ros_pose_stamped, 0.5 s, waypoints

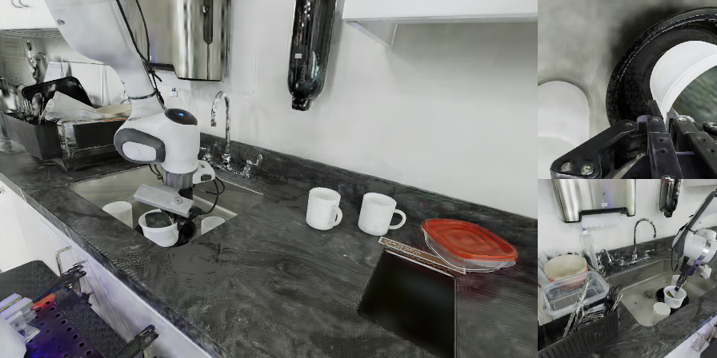R 455 103 -71, 12 23 -97, -36 92 17, 5. Camera 16 -456 360, 80 48 -37, 54 -84 8
pose: {position: {x: 0.4554, y: 0.1033, z: -0.0712}, orientation: {x: -0.178, y: 0.976, z: 0.101, w: 0.080}}
gripper: {position: 0.0047}

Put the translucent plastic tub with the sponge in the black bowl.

pose: {position: {x: 0.4641, y: 0.1013, z: -0.0769}, orientation: {x: -0.174, y: 0.976, z: 0.097, w: 0.083}}
gripper: {position: 0.0003}
